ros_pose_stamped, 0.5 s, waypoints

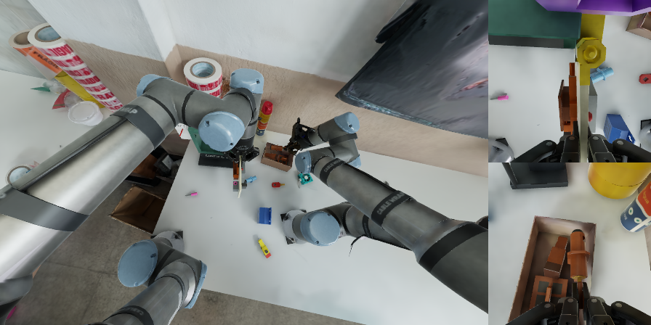R 384 -319 103, 21 34 -92, 94 -34 9, 7. L 274 -49 237, -24 4 -97, -15 -99 0, 8. Camera 69 6 762, 37 -13 -92, -15 -99 7
right_pose: {position: {x: 0.3836, y: -0.3188, z: 0.1027}, orientation: {x: -0.795, y: -0.571, z: -0.189, w: 0.077}}
right_gripper: {position: 0.0072}
left_pose: {position: {x: 0.2741, y: -0.0491, z: 0.2370}, orientation: {x: -0.989, y: 0.077, z: 0.124, w: 0.010}}
left_gripper: {position: 0.0075}

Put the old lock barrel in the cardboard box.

right_pose: {position: {x: 0.3827, y: -0.3186, z: 0.0922}, orientation: {x: -0.791, y: -0.577, z: -0.187, w: 0.079}}
right_gripper: {position: 0.0221}
left_pose: {position: {x: 0.2740, y: -0.0491, z: 0.2379}, orientation: {x: -0.989, y: 0.076, z: 0.125, w: 0.005}}
left_gripper: {position: 0.0000}
